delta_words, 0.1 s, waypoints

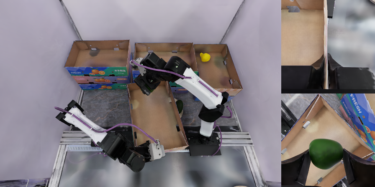R 8 628 393, -46 82 34, 60 1 80, 71. L 36 723 81, 82 56 13, 15 1 -99, 3. Camera 955, -4 87 49, 100 5 0

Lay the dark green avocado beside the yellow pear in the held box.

R right 4 down 69 near 2 tipnear 7 ccw 1 tipright 9 close 40 L left 1 down 1 tipaway 0 close 3
